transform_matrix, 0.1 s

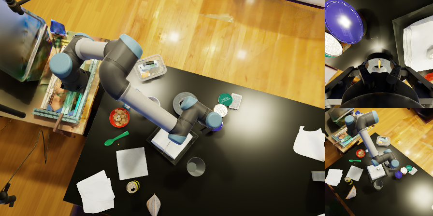R 733 -52 93, -24 25 -94, -73 -69 0, 70. Camera 616 -389 1405, -5 25 -97, 97 22 0
matrix: 0.646 -0.726 -0.235 0.733 -0.680 -0.688 0.252 -0.052 -0.345 -0.003 -0.939 0.093; gripper: 0.070

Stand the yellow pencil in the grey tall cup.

matrix: 0.645 -0.726 -0.241 0.733 -0.681 -0.688 0.251 -0.051 -0.348 0.002 -0.937 0.093; gripper: 0.030
